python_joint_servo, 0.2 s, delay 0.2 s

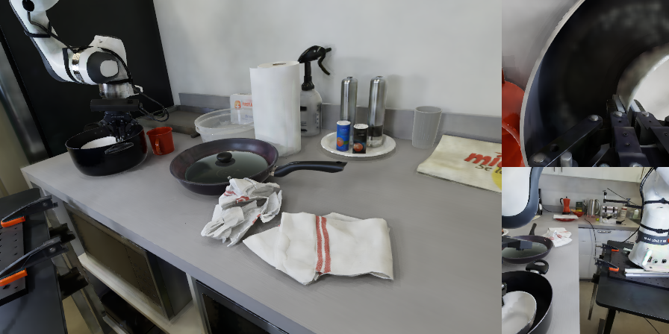R joints 22 37 17 -115 -4 147 -30, 441 387 64, -14 9 -99, -92 35 16, 7. Camera 265 -664 398, 50 75 -44, 80 -59 -9
arm.servo_j([0.376, 0.652, 0.289, -2.001, -0.064, 2.574, -0.530])
arm.gripper.move(0.007)

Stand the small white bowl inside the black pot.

arm.servo_j([0.376, 0.663, 0.288, -1.989, -0.058, 2.572, -0.536])
arm.gripper.move(0.000)
